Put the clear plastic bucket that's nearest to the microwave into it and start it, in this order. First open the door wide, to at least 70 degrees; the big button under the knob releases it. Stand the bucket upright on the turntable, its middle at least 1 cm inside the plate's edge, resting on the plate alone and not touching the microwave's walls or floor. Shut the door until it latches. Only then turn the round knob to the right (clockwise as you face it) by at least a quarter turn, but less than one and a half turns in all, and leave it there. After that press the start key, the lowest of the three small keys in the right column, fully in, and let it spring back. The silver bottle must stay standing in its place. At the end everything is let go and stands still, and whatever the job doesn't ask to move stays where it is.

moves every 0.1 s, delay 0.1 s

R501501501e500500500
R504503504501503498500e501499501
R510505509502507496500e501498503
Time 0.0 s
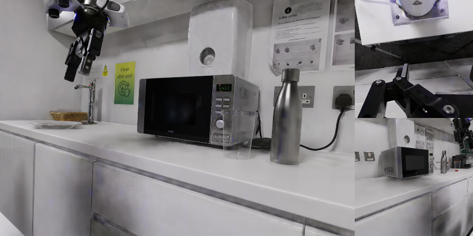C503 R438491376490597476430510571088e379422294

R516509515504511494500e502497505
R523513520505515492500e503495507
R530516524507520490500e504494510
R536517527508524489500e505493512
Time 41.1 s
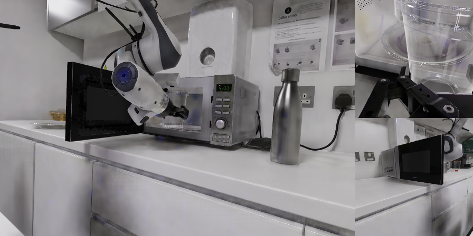C503 R498511454535530589593501463081e419411341

R502499501
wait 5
R501500503
R502500507
R505500517
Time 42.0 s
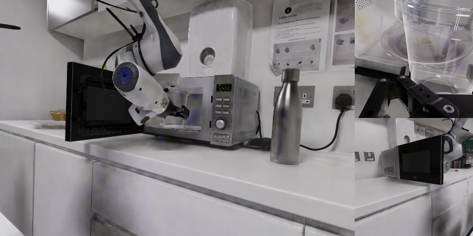C503 R499511455535530589593501463081e419412341

R508501525
R510502534
R510504540
R511505544
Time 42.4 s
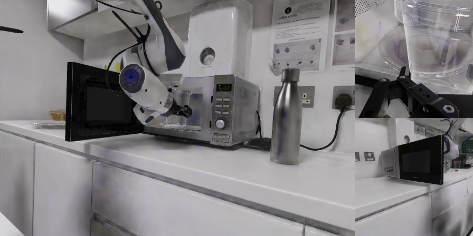C503 R502509460534529590593501464081e422413344

R512505545
R512505545
R512506545
R511507542498502500490
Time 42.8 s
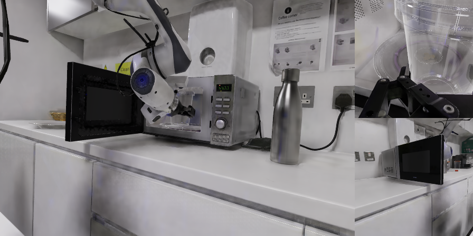C503 R506509472533529590594502465081e429416351

R510508538498502500490
R508510530498502500490
R505511524498502499490
R502511516498502499490
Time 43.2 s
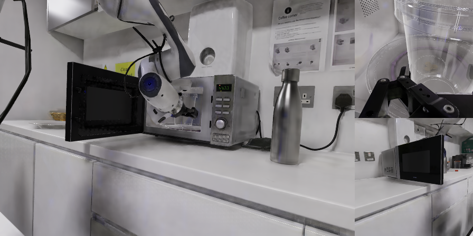C503 R509511482533529590594502465081e434420357

R500510511498502499490
R498507507498502499490
R497505504
R496503503
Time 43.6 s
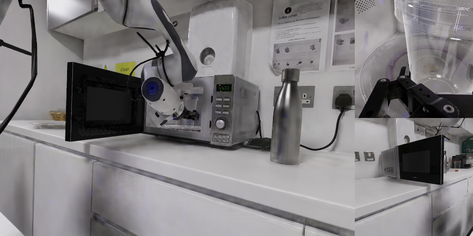C503 R511513484533529590593502465081e436422360

R495503502
R495503502
R495503502
R495503502
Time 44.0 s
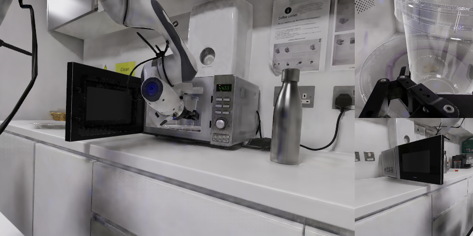C503 R511513484534529589593502464081e436422360

R496503501
R498503500
R500502499
R501502499
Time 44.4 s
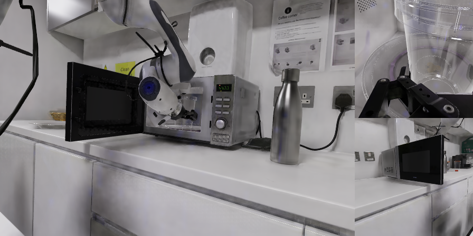C503 R510514485535529589593501463081e436422361

R501502499
R501502499
R501502499
R501502499
R501502499
R501502499
R500502499
R500502499
R500502499
R500502499
R500502499
hold
R500502499499500501514
R500502499499500501507
R500502499499500501507
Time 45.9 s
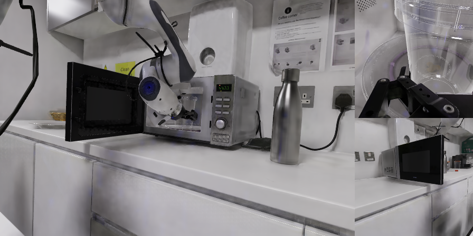C503 R510514485535531588593501463086e436423361

hold
R499492503
R499488504
R499488504
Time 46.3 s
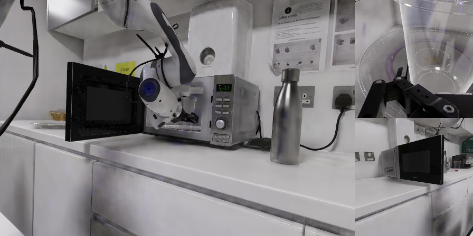C503 R510517484535532588593501462088e437423361

R498491502
R497494501
R497496499
R497497499
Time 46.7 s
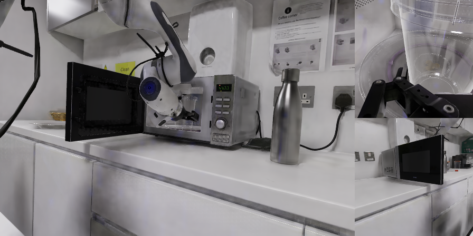C503 R510515485535531588593501463088e436423361

R497498496
R496499493
R493499486
R491499478
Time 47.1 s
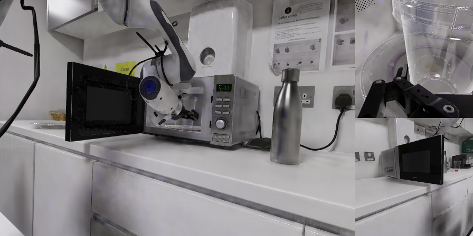C503 R510514485535531588593501463088e436422361

R488497468
R486494459
R482489446
R477485436
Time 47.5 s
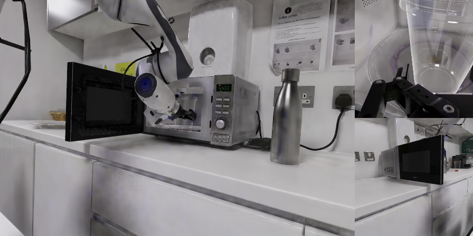C503 R507514478535532588593501463088e432419356

R473480428
R470477423
R474478434503499499500
R478481446503499499500
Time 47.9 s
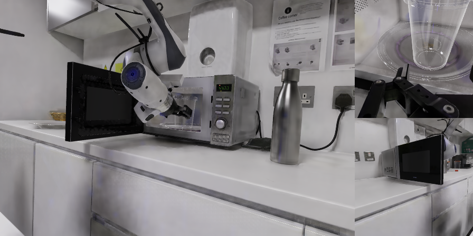C503 R501510461535533588593501463088e422413345

R485487466503499499500
R491493480
R496497490
R500499495
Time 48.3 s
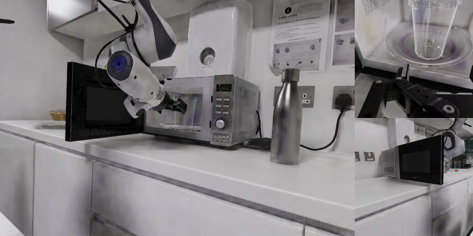C503 R496506451535532588593501463088e414410336

R502499497
R502499497
R503499497
R502499498
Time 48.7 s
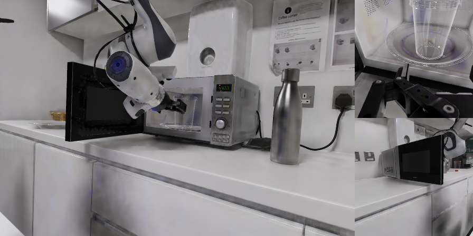C503 R495506451534531589593501464088e413410336

hold
hold
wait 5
R495494498499497498500
R491487495498494497500
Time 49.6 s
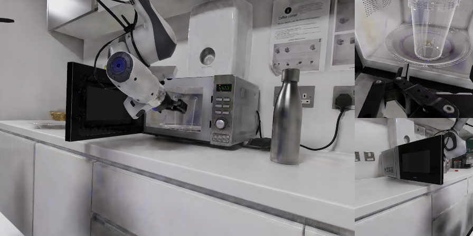C503 R496506450534530589593501464088e412410335

R481469489495485494468
R473453482494478491468
R465438476492473489460
R470449480495480491460
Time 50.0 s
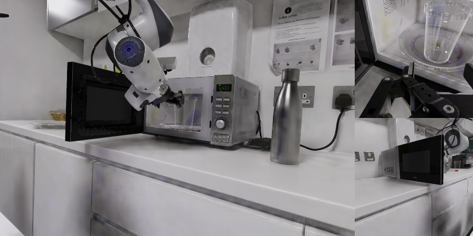C503 R491498448520534592598493481069e407410330

R464445478495478491463
R455448478493475490460
R448445476490471488460
R437449477489474487466
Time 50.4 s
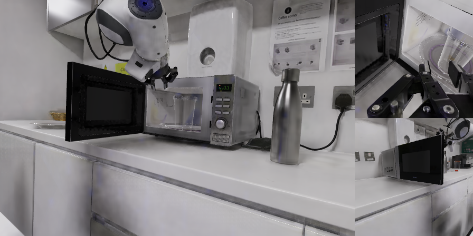C503 R481482442500541591598482509029e395411317

R428455479488476486476
R421464481488479485486
R416470483487481485500
R415475487487482485500
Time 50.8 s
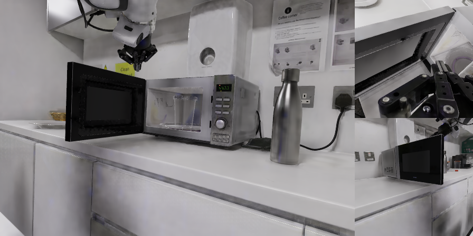C503 R456468436482557580587471540000e381418304

R415478491487483485500
R419486501488486487500
R422492510489488489500
R435505517492491492500
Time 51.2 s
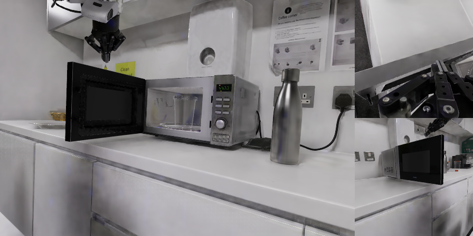C503 R434465434479569569576468556000e371425297

R446514520494493495500
R465524518497495497500
R479530515500497499500
R497524507
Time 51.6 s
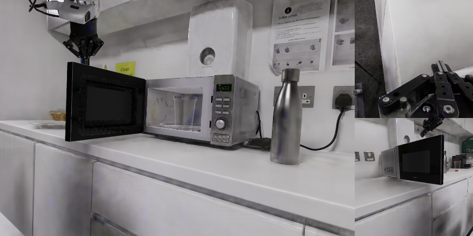C503 R418472437480577561571469563000e367428295

R507516501504498502500
R524504491505498501500
R536496483506498501500
R551494477506500501500
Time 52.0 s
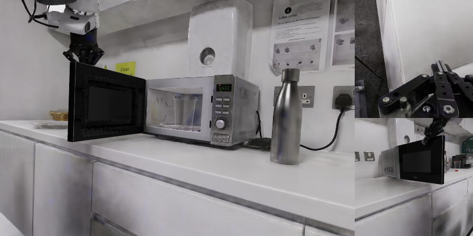C503 R421479434480578560572470563000e367428295

R561493472505501500500
R569493473504503500500
R574494475504504499500
R579495483506505500500
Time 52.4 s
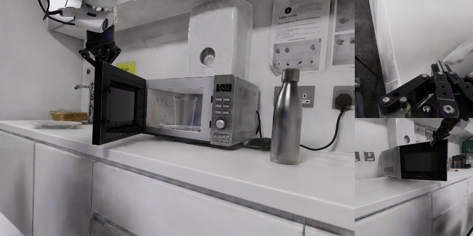C503 R439479424483575563575468558000e368427296

R583496491507505500500
R587497501508505501500
R592497510509506500500
R593499519509506500500
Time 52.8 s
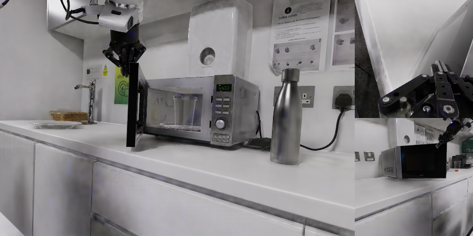C503 R460479417488572569580466549000e372423301

R592500525510506501500
R586501530510505500500
R582502533509504500500
R576503535508503499500
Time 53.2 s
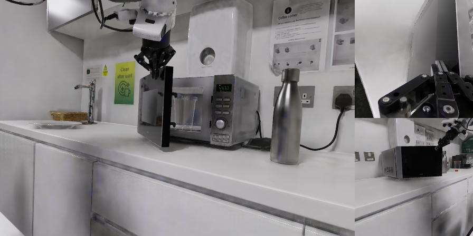C503 R482479420492566575584464541000e387414310

R572505536508502499500
R568506536507502499500
R565507536507502499500
R559506535506502498500
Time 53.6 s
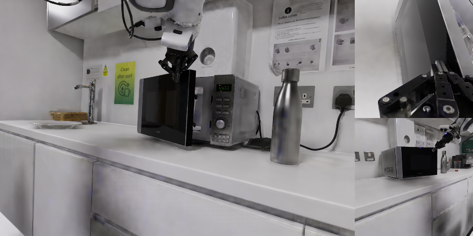C503 R501480427494561579586463536000e402410321

R553502534506502498500
R544500533505502497500
R538498532505501497500
R532497531504501497500
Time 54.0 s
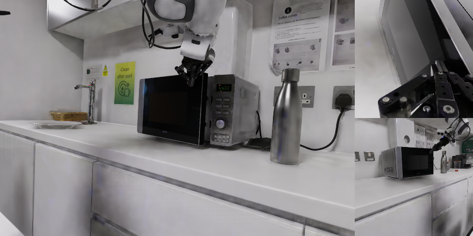C503 R510482432495560580587463533000e411410327

R529497531504500497500
R526498530503500497500
R524499529503501497500
R522499527503501498500
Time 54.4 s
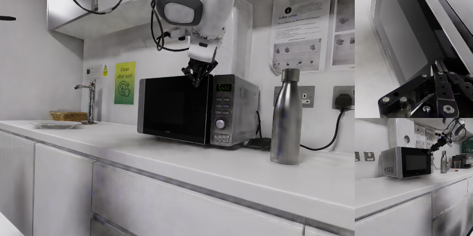C503 R515481436495559580586462533000e416410331

R521499527503501498500
R522499528503501498500
R522499529503501498500
R523499529503501498500
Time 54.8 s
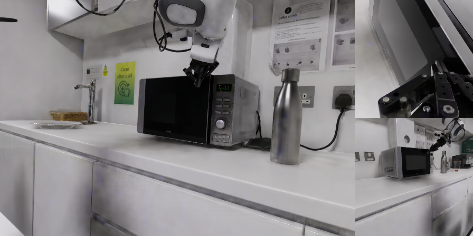C503 R516481437495559580586462534000e417410332

R523499530503501498500
R523499530503501498500
R523499530503501498500
R522499530503502498500
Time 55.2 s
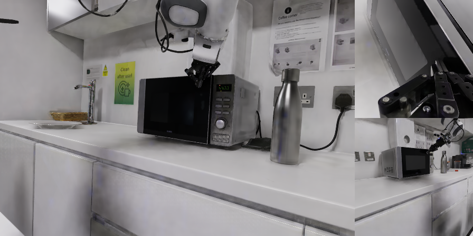C503 R517481439495559580586462534000e419410333

R522499529503502498500
R521499529503502498500
R521499529503502498500
R521499528503502499500
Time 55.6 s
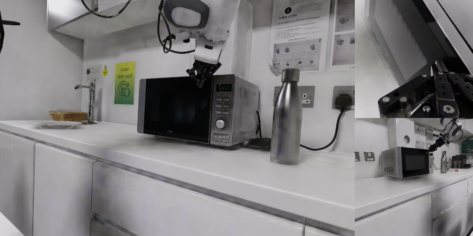C503 R518481440495559580586462534000e420411334

R520499528503502499500
R519499526503502499500
R519499526503502499500
R519499526503502499500
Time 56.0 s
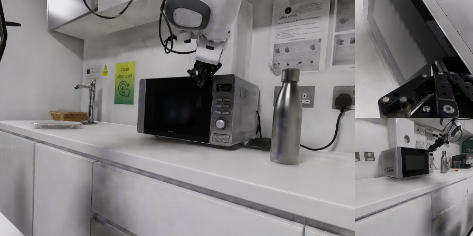C503 R519481441494559580586462534000e421411334

R519499526503502499500
R519499526503502499500
R519499526503502499500
R519499526503502499500
R519499526503502499500
R519499526503502499500
R519499526503502499500
R516499522503502499500
R512499517503502499500
R505500505504503498500
R497501493504503498500
R496510482508509498514
R495516473512513497506
R504529470517521495516
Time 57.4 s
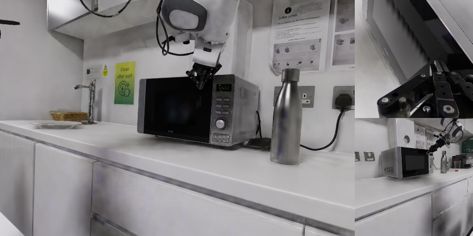C503 R518484438499556583588461527012e419410333

R513540471521527494508
R519547474521529494524
R517540480515524494514
R521541482515525494513
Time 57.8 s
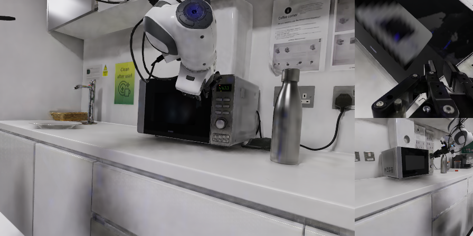C503 R520493431520538590590456498024e416410330

R519529489510518495500
R524535489512522495513
R529541488516525495513
R531542490515525495516
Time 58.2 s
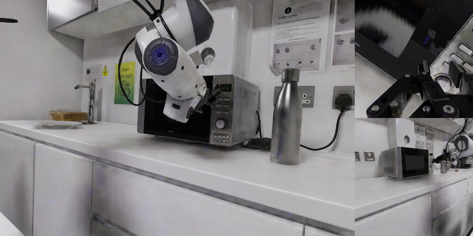C503 R524501426541523588586457472040e419411332

R531543492512522495507
R530532501506516496506
R528520508502510497500
R524511513500506497500
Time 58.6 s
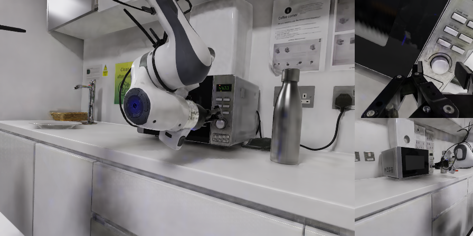C503 R530511424557510581577461450052e427413338

R522506517499504497500
R518506517498503498500
R516508515497503498500
R514509512497503498500
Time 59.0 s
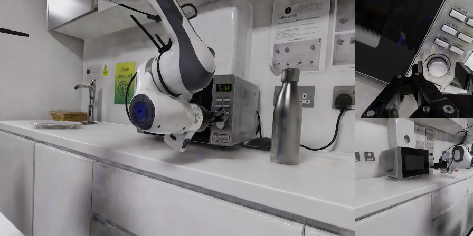C503 R533511427559508581576461448052e430414341

R513510509497503499500
R511510507497503499500
R510510506497503499500
R509510506497503499500
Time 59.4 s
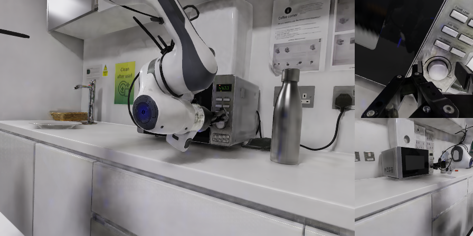C503 R535511428559508581576460448052e431414342

R509510506497503499500
R507509506497503499500
R505507504497502500500
R503504502
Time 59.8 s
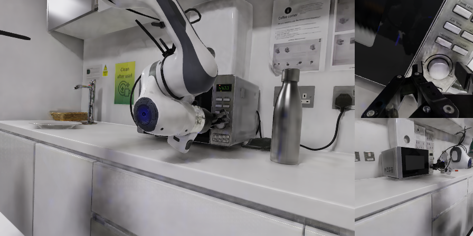C503 R536513429561509579574459447052e433415343

R502501500
R501499499
R500498498
R499499498
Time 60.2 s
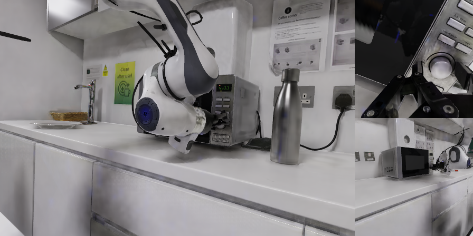C503 R537514430561510579574458448052e433416344

R499499498
R499498498
R499498498
R499498498
R499498498
R499498498
R499498498
R499498498
R499498498
R499499498
R499499498
R499500498
hold
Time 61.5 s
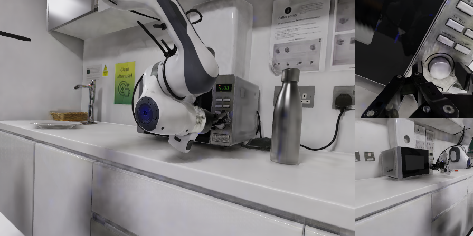C503 R537513430561510579574458447052e433415344

hold
hold
hold
hold
R500500501501500500460
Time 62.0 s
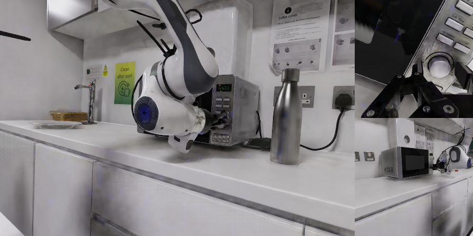C503 R537513429561510578574458447052e433415344

R500500501501500500460
R500500501501500500460
R500500501501500500462
R499500502500499500470
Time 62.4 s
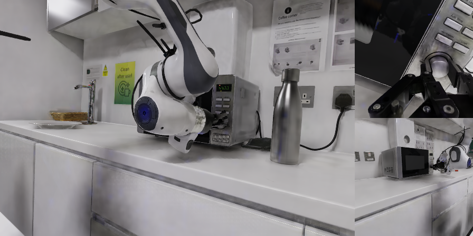C503 R537513429561510578574458447030e433415344

R499500502500499500470
R499500502500499500470
R499500502
R499500502
R499500502
R499500502
R499500502504499504490
R499500502507499509490
R499500501516499522490
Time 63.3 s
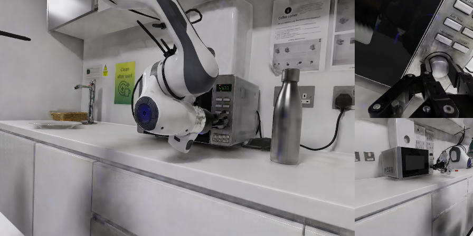C503 R537513429561510578575461446030e433415344

R499499501523499532490
R500499501529499541490
R500499501533499546490
R500499501535499550490
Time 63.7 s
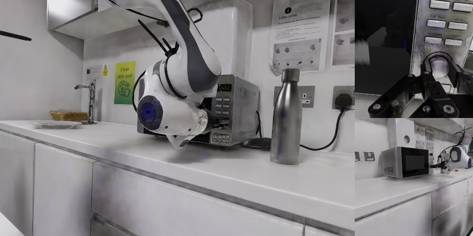C503 R537513429558510581581499442030e433415343

R500499501537500551490
R500499501537500552490
R500499501537500552490
R500499501537499552490
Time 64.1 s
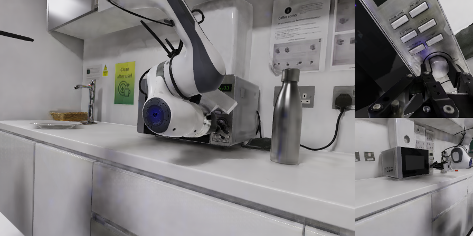C503 R537513429553507584561566456030e435416343

R500499501537499552490
R500499501536499550490
R500499501534499547490
R500499501527499537490
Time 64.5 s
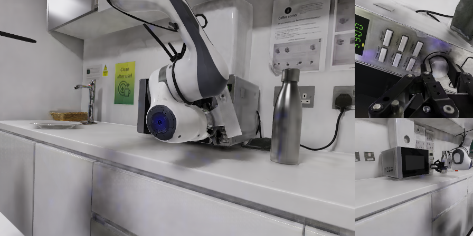C503 R537513429551503586522596483030e437417343

R500499501521499528490
R500499501513499516490
R500499501507499508490
R500499501503499503490
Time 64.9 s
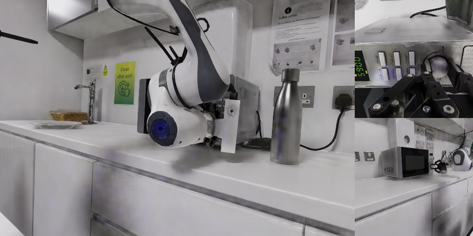C503 R537513429551500586494600504030e439417343

hold
hold
hold
R500499501501499500514
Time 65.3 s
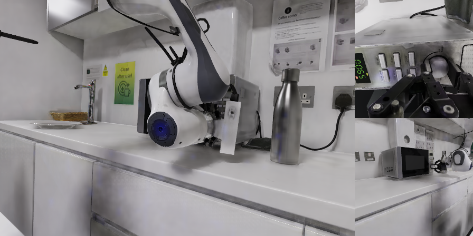C503 R537513429551499586493600505030e439417343

R500499501501499500511
R500499501501500500511
hold
R502503498
